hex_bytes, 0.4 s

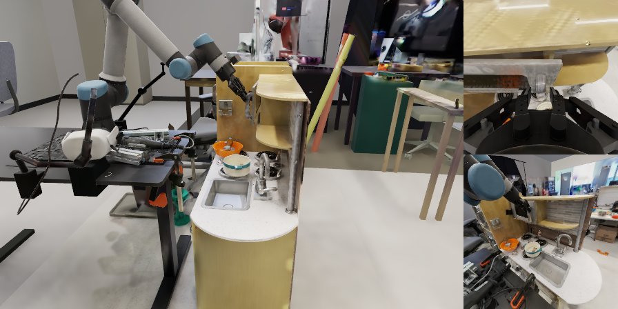R 57 243 1267, 62 77 -13, -20 0 -98, 36. Camera 601, 0 37 93, 100 0 0

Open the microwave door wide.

7FC80588880F8047F0BAD
